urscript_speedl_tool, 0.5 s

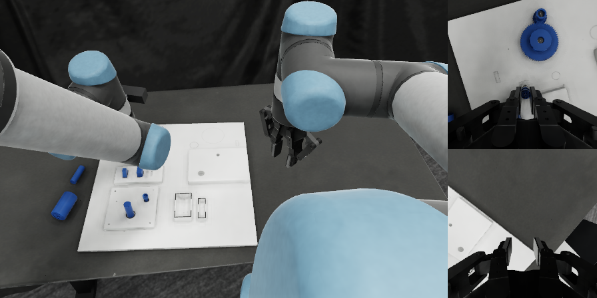R 123 549 493, 0 100 0, 67 0 -74, 30. L -221 670 607, 6 98 18, 98 -2 -22, 12. Camera 726, 0 74 68, 100 0 0

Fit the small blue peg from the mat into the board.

speedl(in_tool([0.000, 0.000, 0.000, 0.00, 0.00, 0.00]), a=5) # right
rq_move(164) # right
speedl(in_tool([-0.002, 0.000, 0.006, 0.00, 0.00, 0.00]), a=5) # left
rq_move(255) # left
